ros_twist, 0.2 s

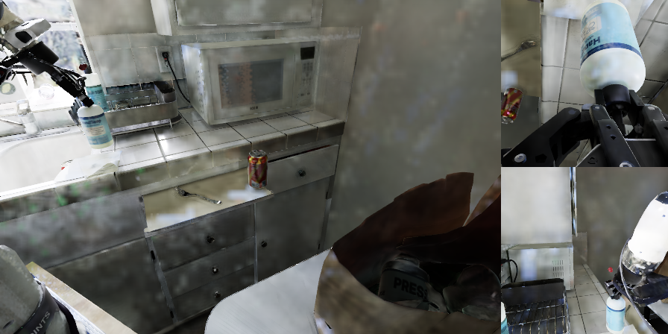R 408 357 403, 45 -22 -86, 44 90 0, 27. Camera 1 -410 576, 76 42 -50, 47 -88 -3

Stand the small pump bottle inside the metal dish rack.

twist: {linear: {x: 0.094, y: -0.021, z: 0.139}, angular: {x: -0.03, y: 0.02, z: 0.67}}
gripper: {position: 0.000}
